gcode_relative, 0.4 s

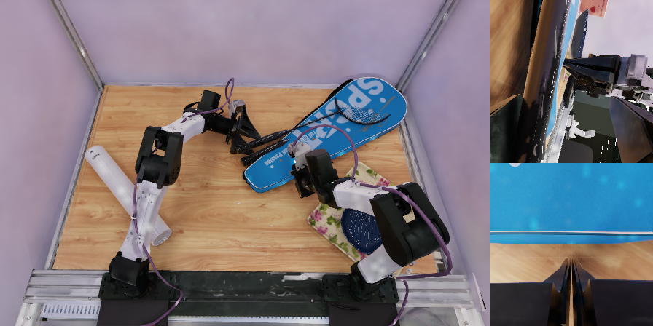R 317 -157 23, 58 33 -74, 50 -87 0, 0. L 444 -12 70, -14 -96 -24, 1 -24 97, 87. Camera -162 14 982, 50 0 -86, 1 -100 1

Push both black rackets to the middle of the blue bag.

T1 G91 G1 X10.0 Y7.2 Z2.4 A0.9 B-0.7 C0.4 S0.0
T2 G91 G1 X-5.1 Y1.9 Z-7.5 A2.8 B-10.9 C3.5 S87.2
